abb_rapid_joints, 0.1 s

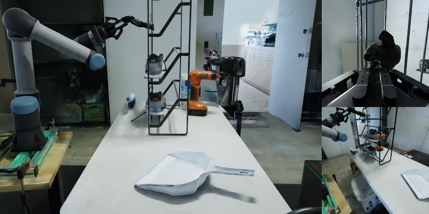R joints -167 -89 117 -236 -115 80, 487 142 505, 88 -23 42, 42 -6 -91, 13. Camera 462 -1319 447, 14 95 -27, 99 -15 0
MoveAbsJ [-167.2,-88.5,117.5,-236.3,-114.8,80.1], vmax, fine, tool0;
g_MoveTo 12.6;

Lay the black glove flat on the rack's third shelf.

MoveAbsJ [-168.9,-85.9,115.3,-236.5,-113.5,81.0], vmax, fine, tool0;
g_MoveTo 0.2;
